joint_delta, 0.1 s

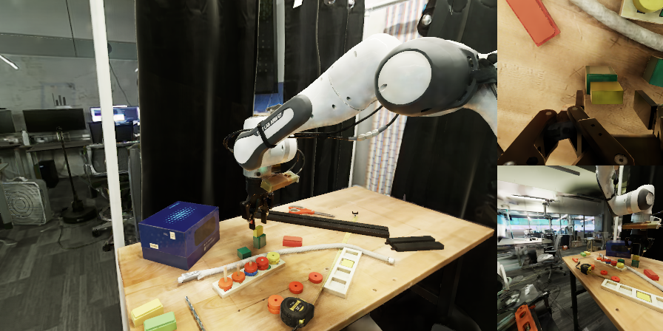R joints -9 33 2 -91 0 125 -10, 687 -96 83, -1 0 -100, -4 100 0, 50. Camera 134 472 482, 70 -67 -25, -70 -72 -2

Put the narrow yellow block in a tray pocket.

R500508500490500526499499
